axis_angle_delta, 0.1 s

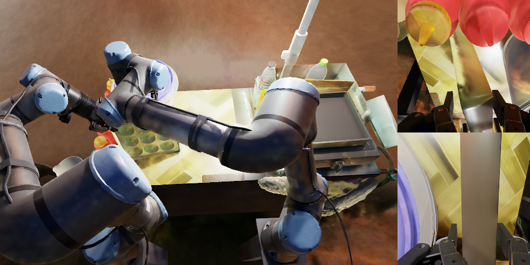R 431 211 226, -11 -1 -99, -98 -14 11, 49. L 415 311 234, -3 -51 -86, 100 0 -3, 48. Camera -85 -7 984, 51 0 -86, -5 -100 -2

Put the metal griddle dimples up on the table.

right position: 0.0 0.0 0.0; gripper: 4.5
left position: 0.0 0.0 0.0; rotation: -0.15 -0.35 -0.92 0.1
